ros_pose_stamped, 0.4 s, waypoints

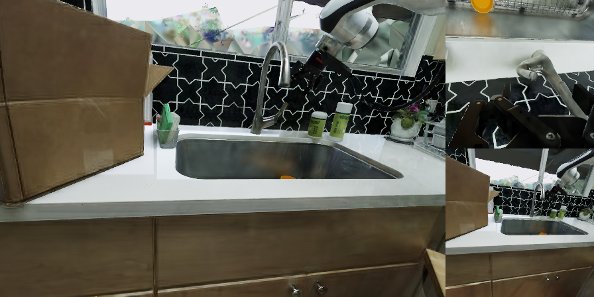R 418 670 455, 2 46 -89, -76 58 29, 86. Camera -517 424 489, 81 49 -32, 54 -83 10
pose: {position: {x: 0.4177, y: 0.6698, z: 0.4549}, orientation: {x: -0.406, y: 0.882, z: 0.213, w: 0.109}}
gripper: {position: 0.0858}

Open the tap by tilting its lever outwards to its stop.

pose: {position: {x: 0.4249, y: 0.6893, z: 0.4175}, orientation: {x: -0.404, y: 0.883, z: 0.213, w: 0.114}}
gripper: {position: 0.0413}
